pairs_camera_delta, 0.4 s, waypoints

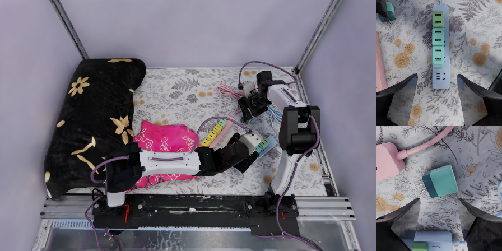R 291 -43 1066, -23 26 94, 85 -42 32, 58. L 216 110 874, 70 -20 69, 61 67 -42, 61. Camera 952, -2 -51 -86

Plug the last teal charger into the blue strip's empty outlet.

R: position x=-9 y=-30 z=-35 rotation rx=+1.2 ry=+25.1 rz=+31.7 grip=-1 | L: position x=+0 y=+0 z=+0 grip=+1
